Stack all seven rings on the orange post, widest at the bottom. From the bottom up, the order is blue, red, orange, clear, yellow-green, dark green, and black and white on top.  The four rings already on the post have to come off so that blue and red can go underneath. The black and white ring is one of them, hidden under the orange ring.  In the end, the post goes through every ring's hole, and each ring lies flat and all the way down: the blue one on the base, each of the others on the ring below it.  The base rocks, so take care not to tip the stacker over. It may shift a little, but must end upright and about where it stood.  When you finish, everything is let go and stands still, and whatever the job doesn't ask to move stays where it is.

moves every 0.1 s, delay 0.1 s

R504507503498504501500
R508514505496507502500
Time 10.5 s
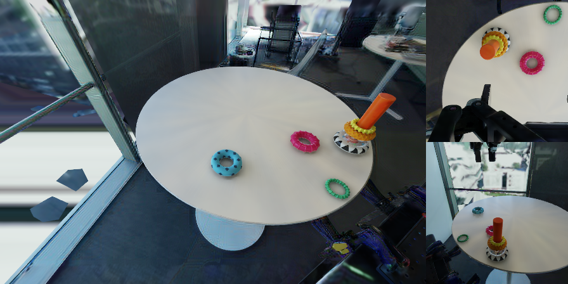C546 R606519349506600502412506453088e649450238

R515526509492515505500
R518534511488522507500
R520537513486527509500
R519538514484530510500
R516535514484531510500
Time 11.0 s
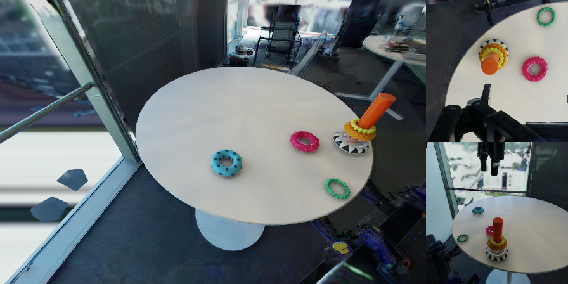C546 R614532352495599486402492479088e647449246

R514532514484532510500
R512528514484532509500
R512526513483532509500
R511525512483532509500
R512524511482532509500
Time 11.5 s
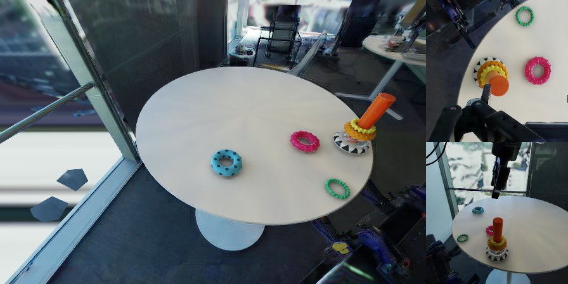C546 R619544355477594474403481517088e645449257

R512524510481532509500
R512523510481531510500
R512524510481531510500
R512524509481531510500
R512525509481531510500
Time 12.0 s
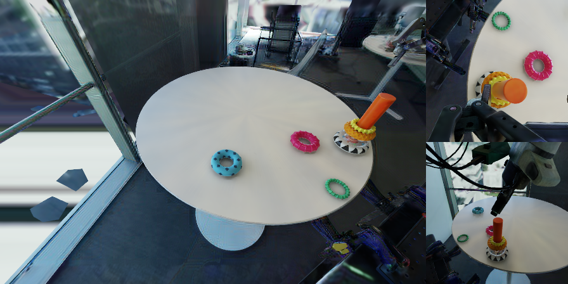C546 R625556358452582468423478560088e645451270

R512526509480531510500
R513528508480531510500
R513530507480531510500
R514533505481531510500
R515535504481530510500
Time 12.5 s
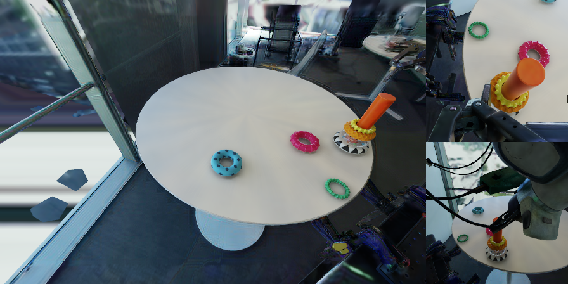C546 R630568360433570474452486586088e646455281

R514534502483527510500
R513533502485524509500
R510526501488519507500
R507520501491514506500
R503509502494509504500
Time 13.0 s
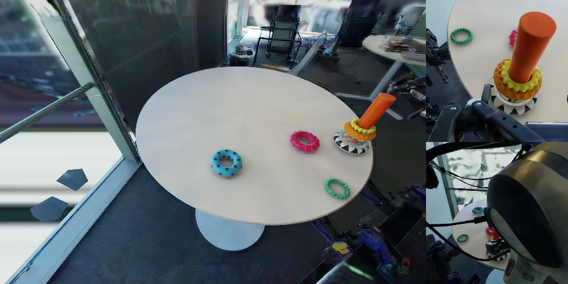C546 R636582360422560484478497598088e647460291

R500501502496506503500
R499495502497504502500
R498493503498503502500
R499492502498503502500
R499492502499503502500
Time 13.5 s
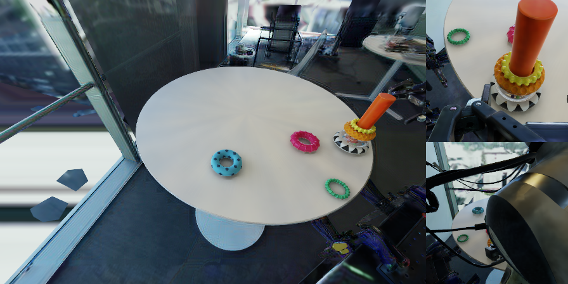C546 R636584360420559485481500598088e648461294

R499493502
R499494501
R500495501
R500496500
R500498500
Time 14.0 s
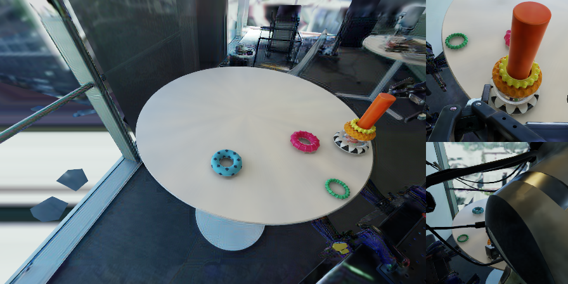C546 R636582360419557486483500599088e648461293

hold
hold
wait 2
R491505497500499500493
R483508496500499500493
R473512494500499500494
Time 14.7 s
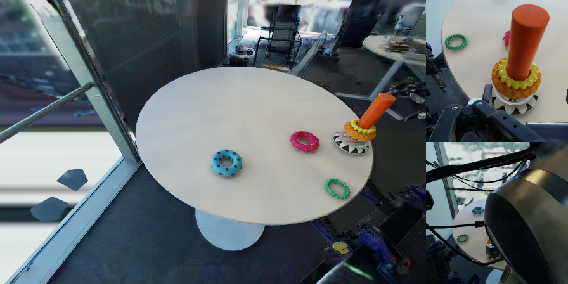C546 R635582360419557486483500599080e648461293

R466516493
R467519493
R469520494
R476520495501501497500
R481520497502501497500
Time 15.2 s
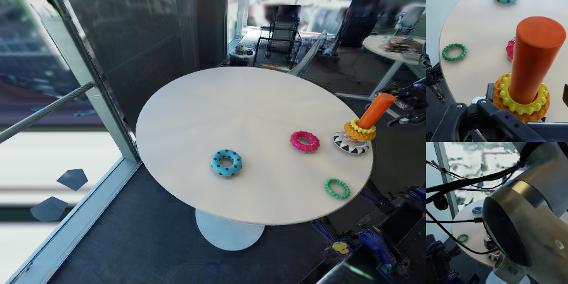C546 R623586358418555484482502598081e645461294

R488520498502501497500
R493521499502500497500
R496521499502500497500
R498522500503500497500
R499519500503499498500
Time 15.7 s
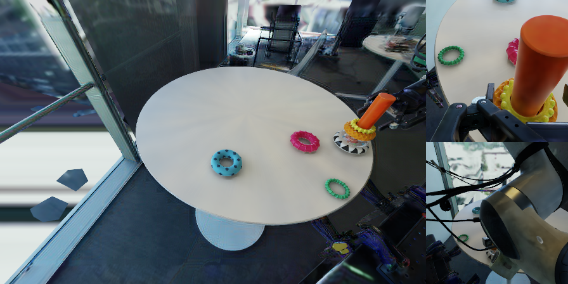C546 R620589357418555485484502599081e644461294

R499517500503499498500
R500514501503499498500
R500512501503499497500
R500512501503499497500
R500512501503499497500
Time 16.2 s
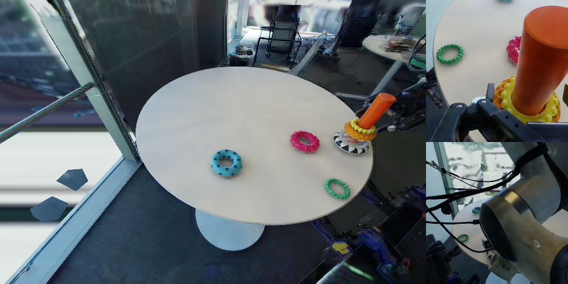C546 R620591357418556486484502599081e644462295

R499510500502499498500
R499507500
R500504500
hold
hold
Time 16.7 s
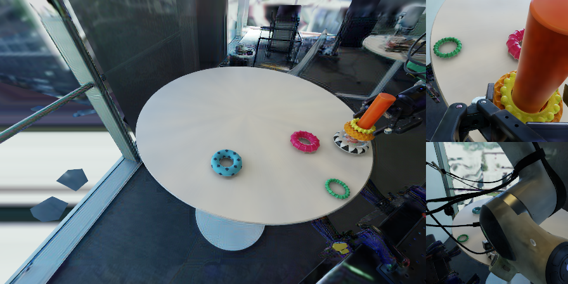C546 R620594357419557486483500599081e643462296

hold
hold
R501499501500500500475
R501499501500500500475
R501499501500500500478
R501499501500500500487
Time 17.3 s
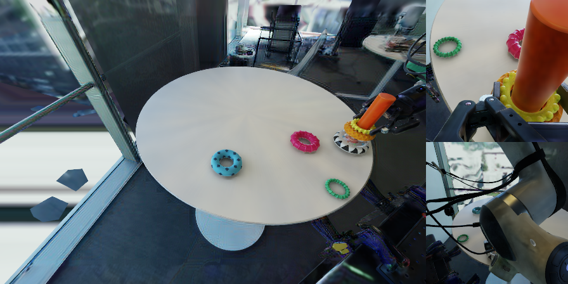C546 R620594357419557486483500599068e643462295

R501499501500500500488
R501499501500500500488
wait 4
R500491499
R500483498
R500466496
R500451494
R499439492
R498432489
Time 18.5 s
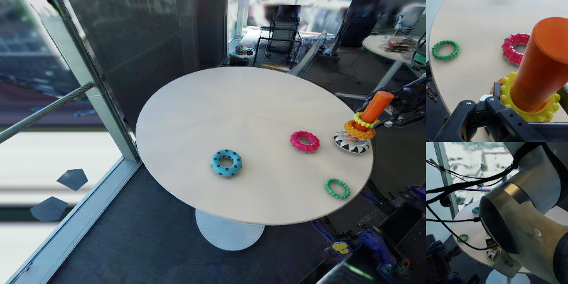C546 R621585359420558487483498599068e644459290

R497432487
R497434486497499501490
R496444487497499501490
R496454488497499500490
R489465501496498500490
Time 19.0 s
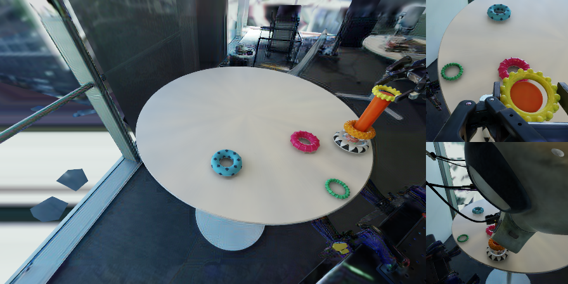C546 R621562360419558489484497599068e646453277

R482472514496496500490
R472484534496493499490
R464495550496491499490
R461518556495489499490
R462539557494487500490
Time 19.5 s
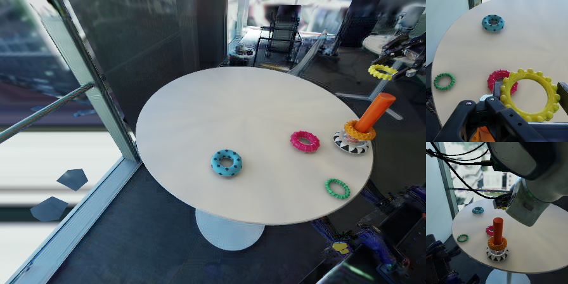C546 R612554372420559485479495598068e644456281

R468564548494486500490
R474580541495484501490
R482590529496483502490
R486593521496483502490
R490588515497485503490
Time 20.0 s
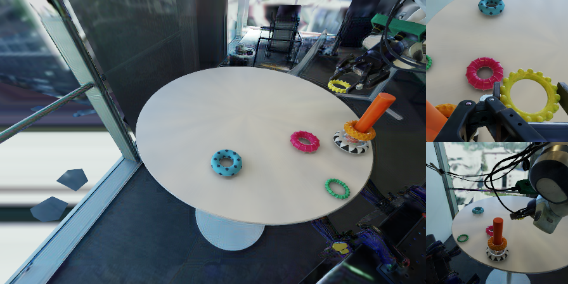C546 R603581385426560471463499593068e637472306

R493582511497486503490
R495566509498489503490
R496554507498491503490
R497536505498494503490
R498524503498495502490
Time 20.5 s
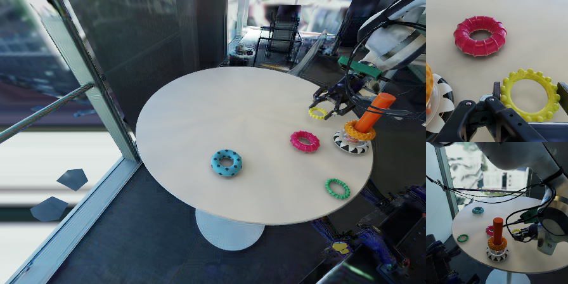C546 R601608388429559462453500588068e635490321

R498516501499497502490
R498512499499497502490
R498507498499498502490
R498504498498498502490
R498502498498498502490
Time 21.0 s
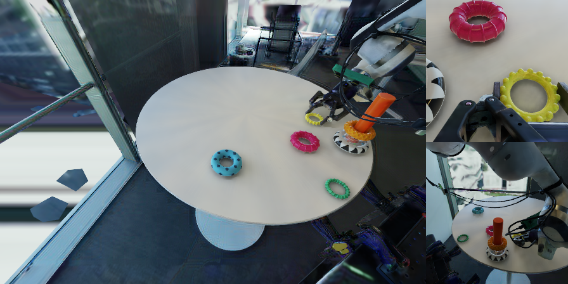C546 R601613388429559461452500588068e635495324

R498501498499498502490
R498501497498498502490
R498501497498498502490
R498501496498498502490
R500501497
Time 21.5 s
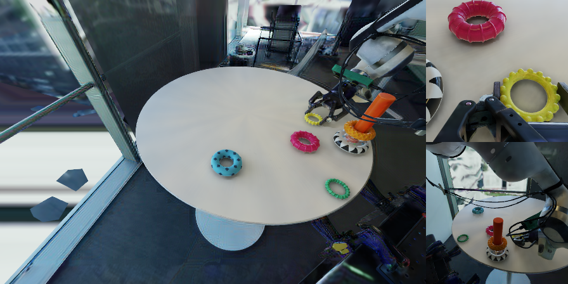C546 R600613388429558460451500587068e635496324

R501500498
hold
hold
hold
hold
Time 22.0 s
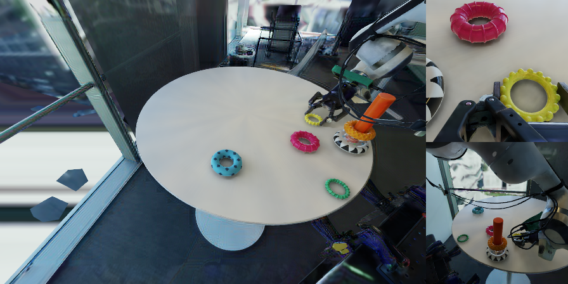C546 R601613388429557459450500587068e636497325

hold
hold
R504493501500500500520
R507486503500500500520
R521470505500503500520
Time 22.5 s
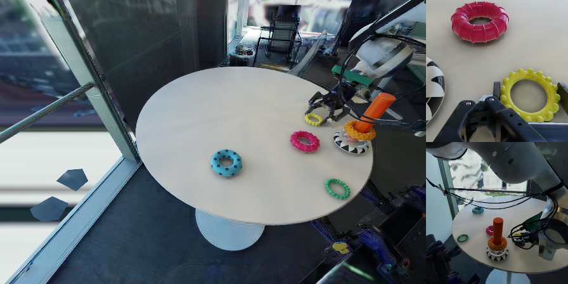C546 R601612388429557458450500586076e637496324

R534457506500506499512
R551447498500512499500
R563441489499516499500
R563446468499519499500
R559453451498520500500
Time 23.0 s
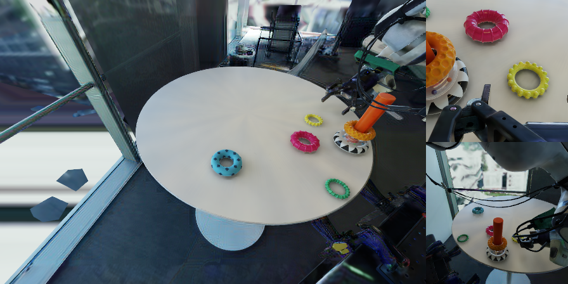C546 R620597390425558467459499591088e643487319

R540467435499519500500
R524479427500517500500
R502494428501514499500
R487503432502512499500
R480507447502510498500
